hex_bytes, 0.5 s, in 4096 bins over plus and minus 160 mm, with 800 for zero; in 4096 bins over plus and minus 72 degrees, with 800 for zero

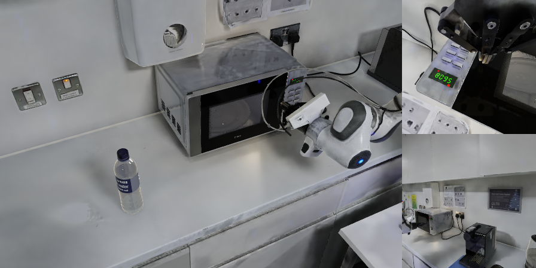R 275 728 1034, -43 10 90, -82 37 -44, 0. Camera 877, 0 63 77, 100 1 0

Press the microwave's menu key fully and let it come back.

8EF6BB80A8137ED5B3FFF
